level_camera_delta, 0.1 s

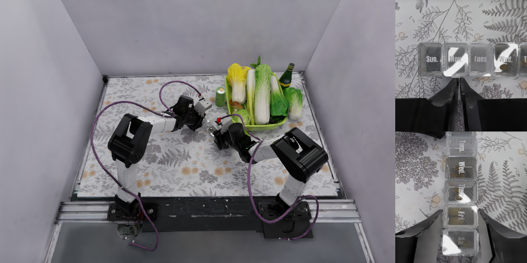R 72 916 528, -51 49 70, 81 0 59, 40. L -14 913 602, 60 66 45, 61 -1 -79, 4. Camera 943, -3 85 52, 100 3 0

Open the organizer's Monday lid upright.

R501503498498499498480 L502493504502500498499
